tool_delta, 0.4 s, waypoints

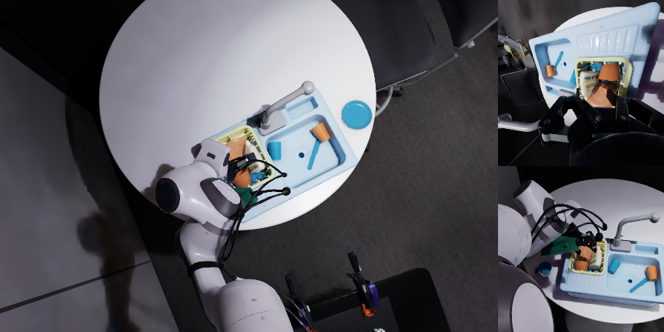R -16 1000 179, 42 84 33, -81 51 -29, 67. Camera 1145, 0 99 17, 100 0 0

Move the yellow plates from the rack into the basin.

R500497562499498495499
